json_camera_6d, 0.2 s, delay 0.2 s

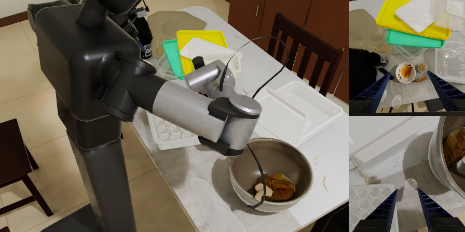R 174 73 1187, 34 64 69, 14 69 -71, 55. L -145 -317 1478, 54 46 70, 35 64 -68, 103. Camera 978, -1 -72 -70
{"right": {"position": [0.174, 0.073, 1.187], "rotation": [0.930, -0.339, -0.142, 0.144, 0.691, -0.708], "gripper": 0.055}, "left": {"position": [-0.145, -0.317, 1.478], "rotation": [0.765, -0.615, -0.191, 0.346, 0.643, -0.684], "gripper": 0.103}}

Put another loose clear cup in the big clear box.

{"right": {"position": [0.179, 0.090, 1.190], "rotation": [0.934, -0.315, -0.167, 0.108, 0.695, -0.711], "gripper": 0.056}, "left": {"position": [-0.145, -0.317, 1.478], "rotation": [0.765, -0.615, -0.191, 0.346, 0.643, -0.684], "gripper": 0.103}}
